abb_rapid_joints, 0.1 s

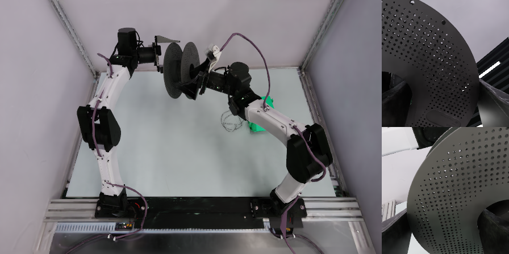R joints 31 95 74 31 -40 21, 359 46 364, 32 94 13, 93 -28 -25, 77. L joints -9 120 116 -19 69 -107, 468 69 381, 18 -98 -12, 62 2 78, 77. Camera -183 -6 965, 51 4 -86, 0 -100 -4
T_ROB_R: MoveAbsJ [31.0,95.0,73.6,31.5,-39.7,21.0], vmax, fine, tool0;
T_ROB_R: g_MoveTo 77.0;
T_ROB_L: MoveAbsJ [-8.7,120.0,116.4,-18.6,69.2,-107.1], vmax, fine, tool0;
T_ROB_L: g_MoveTo 76.7;

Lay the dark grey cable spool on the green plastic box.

T_ROB_R: MoveAbsJ [31.0,95.1,73.7,31.5,-39.8,21.0], vmax, fine, tool0;
T_ROB_R: g_MoveTo 36.7;
T_ROB_L: g_MoveTo 35.8;
